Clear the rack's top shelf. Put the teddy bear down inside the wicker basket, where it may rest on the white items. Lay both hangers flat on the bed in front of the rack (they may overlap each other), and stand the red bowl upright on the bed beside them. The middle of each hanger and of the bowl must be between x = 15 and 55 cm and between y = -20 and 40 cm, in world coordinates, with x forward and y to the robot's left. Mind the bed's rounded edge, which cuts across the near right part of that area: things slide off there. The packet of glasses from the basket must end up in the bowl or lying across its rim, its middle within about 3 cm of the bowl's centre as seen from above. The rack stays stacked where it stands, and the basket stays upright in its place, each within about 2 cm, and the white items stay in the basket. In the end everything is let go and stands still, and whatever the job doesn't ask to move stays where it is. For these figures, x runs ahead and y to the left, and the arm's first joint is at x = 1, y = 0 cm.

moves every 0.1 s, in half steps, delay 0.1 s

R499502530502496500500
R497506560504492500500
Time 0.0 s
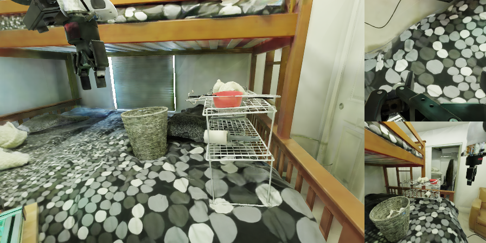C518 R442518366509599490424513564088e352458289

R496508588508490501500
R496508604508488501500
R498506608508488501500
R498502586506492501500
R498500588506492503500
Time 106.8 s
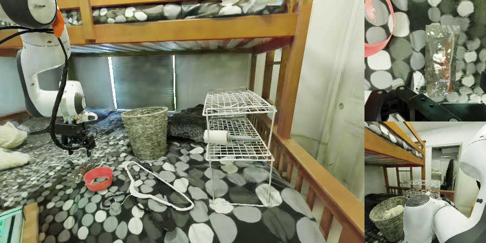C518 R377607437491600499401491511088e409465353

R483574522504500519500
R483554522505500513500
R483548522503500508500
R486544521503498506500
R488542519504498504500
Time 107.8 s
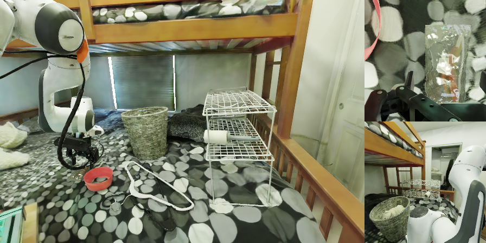C518 R377620439484599500402484510088e417475362

R489534513
R487530513
R489524513
R489518513
R489516513
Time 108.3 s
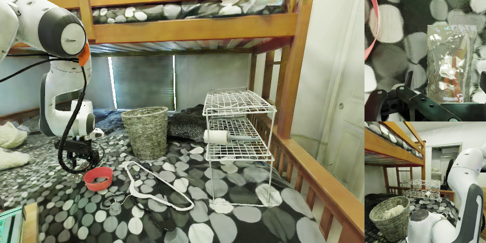C518 R377623439484599500402484510088e417477363

R489514511
R489514511502502504460
R489514509502502504460
R491510507502502504460
R495506506502502502460
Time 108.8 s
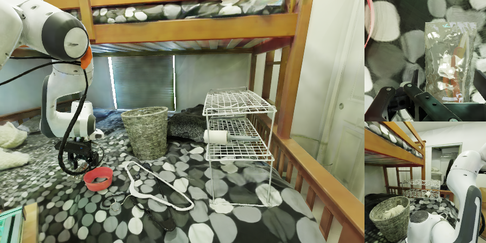C518 R375625440483599501402483511065e418478364

R500500502500500500460
R500500498500500500460
R500500498500500500460
R500500498500500500460
R500500498500500500460
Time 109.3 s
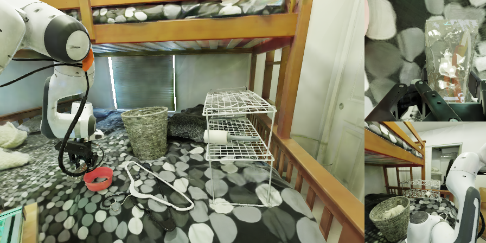C518 R375625440483598501402483511054e419479364

R500500498
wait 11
R500472498
R500446498
R502404496
R507368491
R538362466497496494490
R567372443495496491490
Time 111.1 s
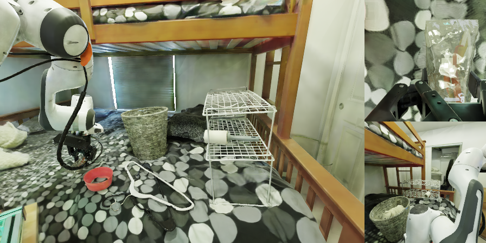C518 R374611443479598504403479512054e419474357

R587414421493496489490
R594452412493496489490
R590478411493494491490
R584488417495494493490
R581490423495496493490e456456445
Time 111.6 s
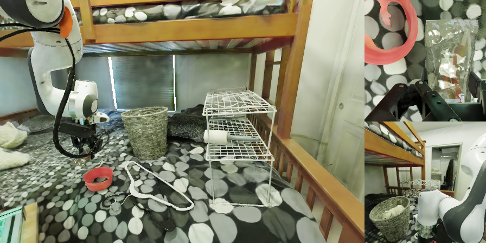C518 R390602431482598503402482512054e418463342

R580488428497496494490e451458448
R578492432497496492490
R571494440499496492490
R560498448499496492490
R542510462501496494490
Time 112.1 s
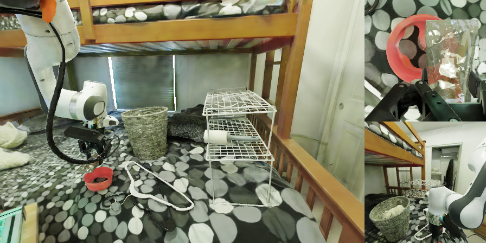C518 R404603420484599501402484512054e416459335

R529516475501496494490
R520520484500496496490
R515514492500494496490
R508512499500494496490
R502512502500494496490
